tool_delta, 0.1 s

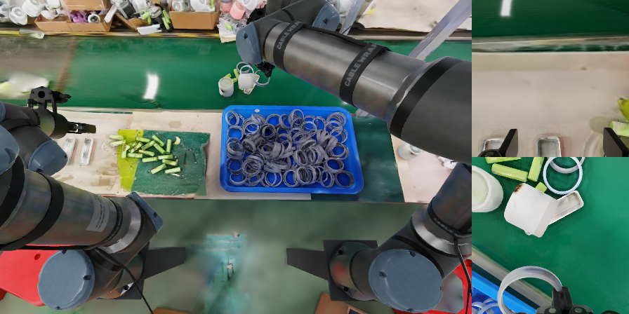R 113 613 551, 0 100 0, 83 0 56, 4. L -521 675 361, -2 92 39, 100 4 -3, 76. Camera 747, 0 93 36, 100 0 0

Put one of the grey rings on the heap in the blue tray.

R391473505500501500496 L551602505497492515499
